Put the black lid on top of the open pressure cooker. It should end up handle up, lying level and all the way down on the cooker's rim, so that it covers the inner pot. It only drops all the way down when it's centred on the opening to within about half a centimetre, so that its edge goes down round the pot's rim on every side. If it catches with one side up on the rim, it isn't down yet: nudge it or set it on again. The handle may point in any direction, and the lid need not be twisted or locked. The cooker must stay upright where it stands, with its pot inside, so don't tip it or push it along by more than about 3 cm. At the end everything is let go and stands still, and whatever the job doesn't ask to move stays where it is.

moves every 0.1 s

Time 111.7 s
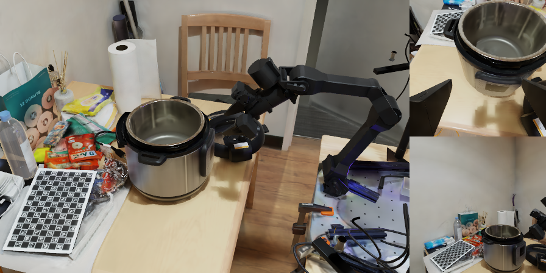C539 R517684489424564508511500599086

R502502508500501500500
R505505516500502499500
R509509529500505498500
R511510537500506498500
R514516549500508497500
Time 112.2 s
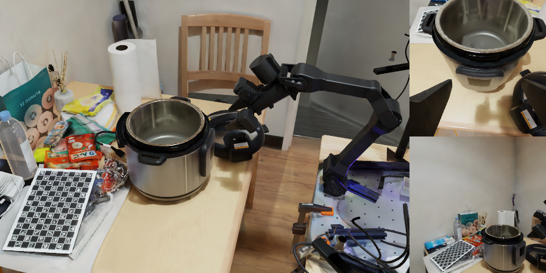C539 R521688502426566513519501598086

R516518557500509497500
R517522561500509496500
R516525561500508496500
R515528560500507496500
R514529559500507497500
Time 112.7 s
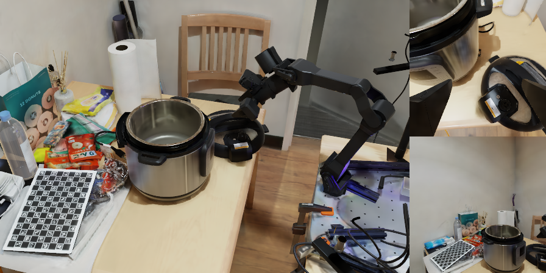C539 R530700531433571523533501595086

R512532557499505497500
R511533555499504497500
R508532547500502497500
R506530541500501497500
R504526532
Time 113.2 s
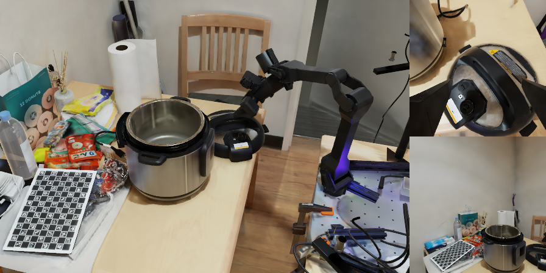C539 R535716554438574524537501593086

R503522526500501499500
R502515518
R501512512500501499500
R500505506
R500501503
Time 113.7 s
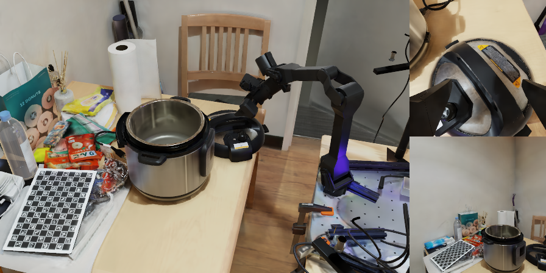C539 R535722561439575525539501592086

hold
hold
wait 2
R498505502
R495510503500499499500
R492518506500498498500
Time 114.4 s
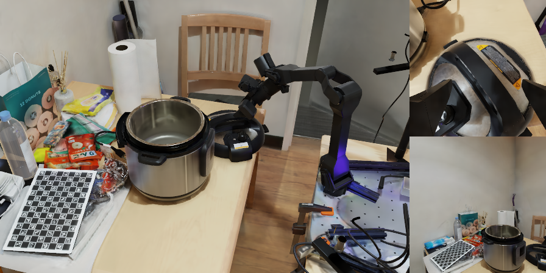C539 R534725562439576524538501593086

R490524508500498498500
R490525507500498498500
R491522505
R492518503
R494516502
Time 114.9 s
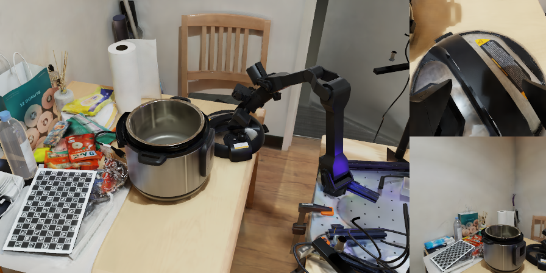C539 R530736565440577523535500594086

R497511502
R498508501
R498503501502503506484
R498501501503508511484
R498499501505509514478
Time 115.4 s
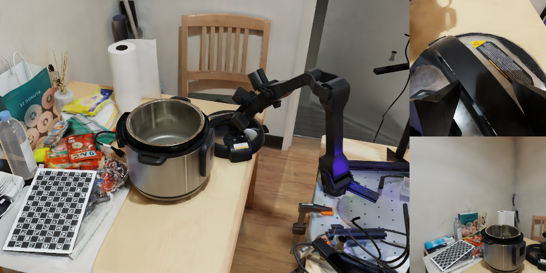C539 R529738566435570530542500591064

R498499500505508514490
R499500500503504508460
R500502498500502503460
R500501498499500500460
R501502500499501500470
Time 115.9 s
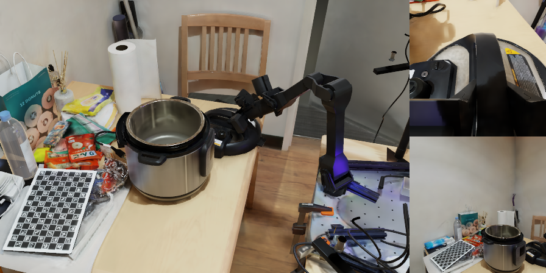C539 R528738566430562536546500589024

R501500501500500500476
R501501500500500500476
R500500500500500500476
hold
hold
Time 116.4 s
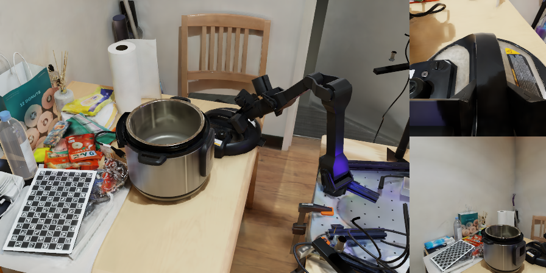C539 R528738566430562536546500589024

hold
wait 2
R500493501501500501490
R500485502
R500476502501502501490
R500467503502502501490
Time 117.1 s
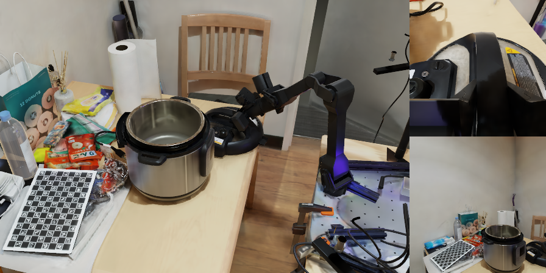C539 R529735566433564537548501587024

R502454506503503502490
R503447507502504502490
R506438510502505502490
R508433511502506502490
R508429509502506502490
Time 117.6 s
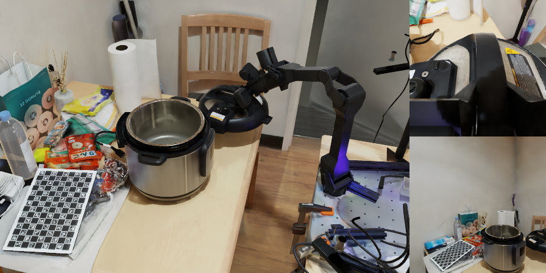C539 R533710570436564543556500583024

R506429507502505502490
R501427500502503502490
R498428494502502502490
R495432482502499502490
R491436472502497502490
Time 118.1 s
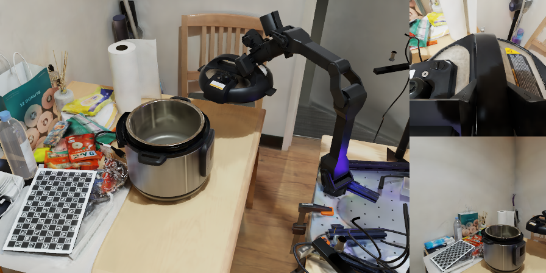C539 R532679568438563546559500581024

R486451458501493502490
R483460449501490502490
R481478442501488502490
R480490439501487502490
R481498440501487502490
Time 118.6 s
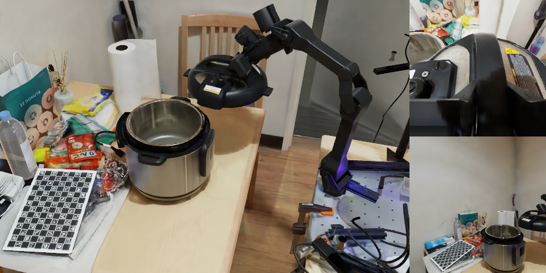C539 R522669542430564533543501590024

R481500442501487501490
R485498450501488502490
R487498456501489502490
R490496465501491503490
R492496470501493503490
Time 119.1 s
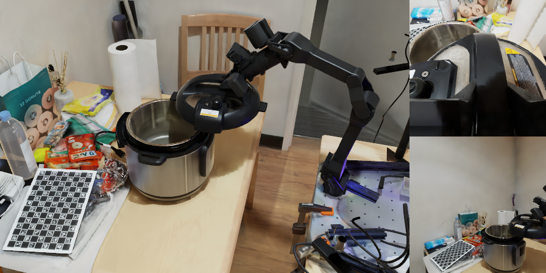C539 R515671520426564520526501597024

R495495480501495502490
R497494486501497502490
R499493493501498503490
R500494497
R499493499
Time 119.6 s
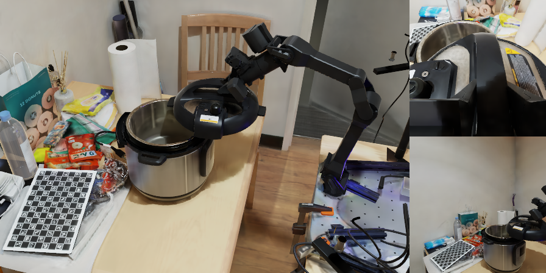C539 R514672516425564517523501597024

R500493499
R500492499
R500494499
R500497500
hold
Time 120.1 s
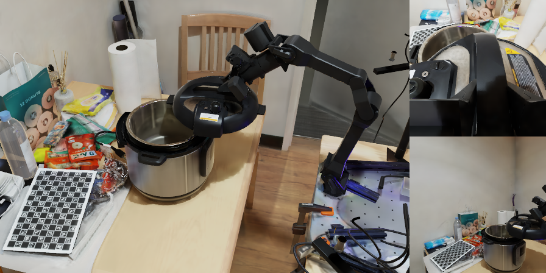C539 R514670516423562517522500597024

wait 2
R495499499
R491500497
R482501495
R475502494
R467501491499501501490
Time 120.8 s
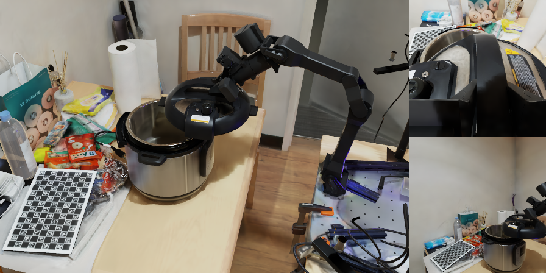C539 R506670514423562517522500598024

R461501490
R458502489
R458501489499500501490
R463500491
R467500493
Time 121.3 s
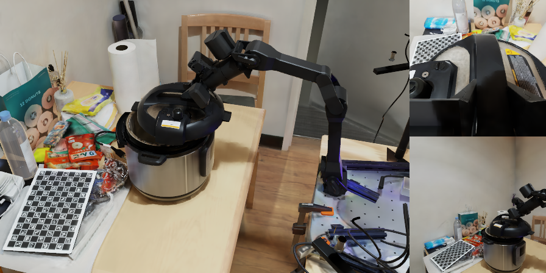C539 R486671509422561516522501598024

R472501494
R476504495
R485507496
R491511499
R496512500
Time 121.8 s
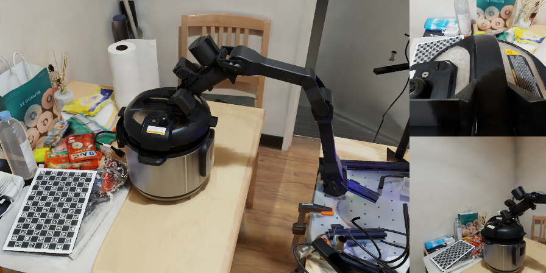C539 R477675507423561517522501598024

R498512500
R500513501
R500513501
R500513500
R500511500500500499490
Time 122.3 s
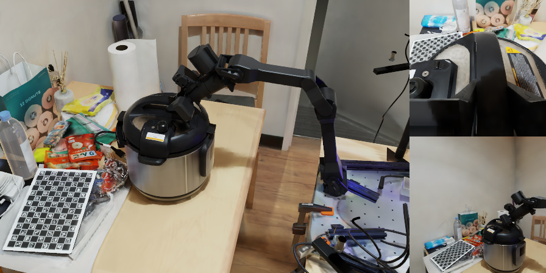C539 R476681507423561517522501598024

R500510501
R501509501
R501506500
R501505501
R501504501
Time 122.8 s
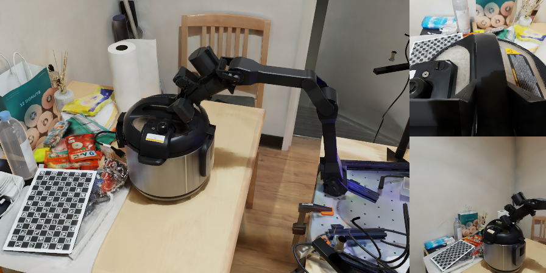C539 R476682507422560517522501598024

R500505499
R501503500
R501504500
R501505501
R501504500
R500502500
R500503500
R501502500
R501503500
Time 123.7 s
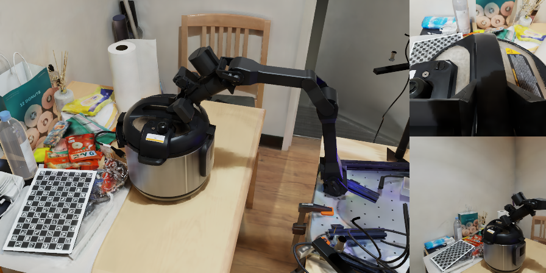C539 R476682507422560517522501598024

R500502500
R500503500
R501502500
hold
R500503500
R500503500
R500502500500500499540
R501502500500500499540
R500502500500500499538
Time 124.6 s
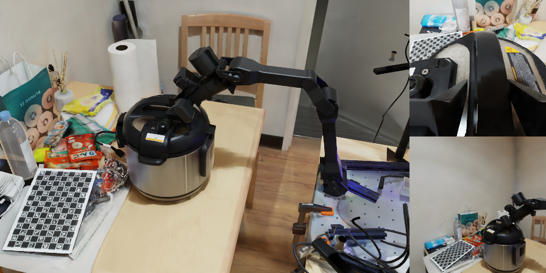C539 R477683507422561517522501597058

R499501499500500499517
hold
hold
hold
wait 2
R505495499
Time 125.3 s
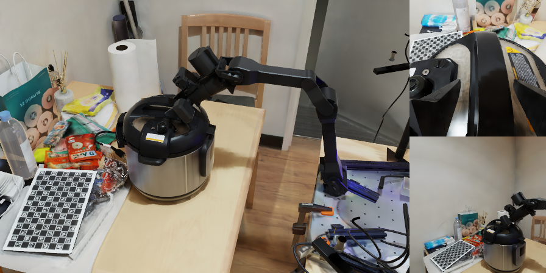C539 R477682507423561517522501598065

R509491498
R518484496
R524477495
R528474495
R529472495
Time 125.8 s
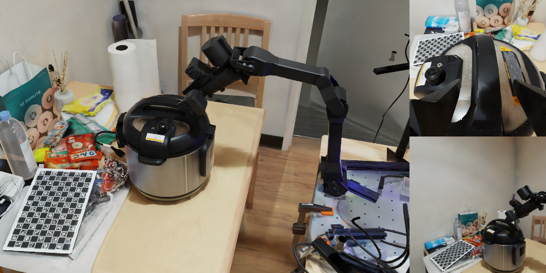C539 R487672505423561517522501598065

R523479496
R516485497
R508493499
R503498500
hold
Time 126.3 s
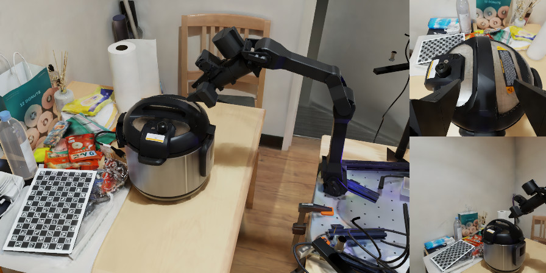C539 R492667503422561517522501598065

hold
hold
hold
hold
hold
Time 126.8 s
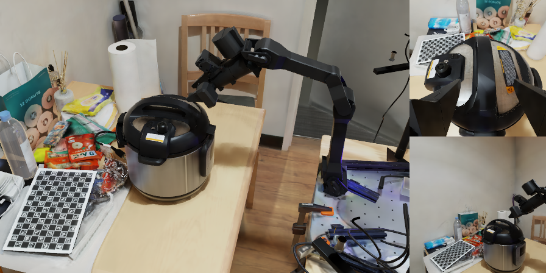C539 R492667503422561517522501598065

hold
hold
hold
hold
hold
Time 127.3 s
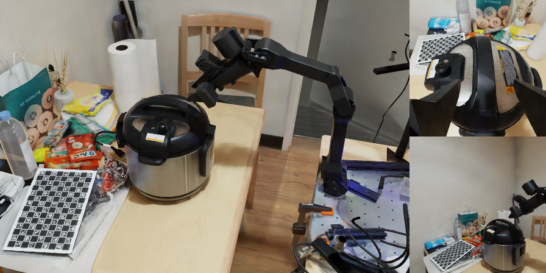C539 R492667504423561517522501598065

done
